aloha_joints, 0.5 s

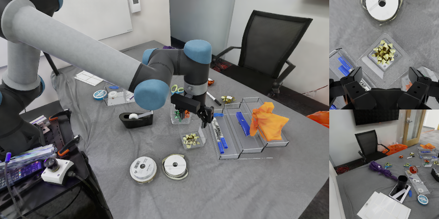R joints -224 -51 80 -119 -90 116, 600 -400 124, 0 0 -100, -34 94 0, 83. Camera 273 -731 613, 39 63 -67, 82 -57 -6
[-3.916, -0.899, 1.399, -2.073, -1.569, 2.018, 0.98]

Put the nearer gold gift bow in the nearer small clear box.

[-3.916, -0.895, 1.398, -2.074, -1.568, 2.018, 0.97]
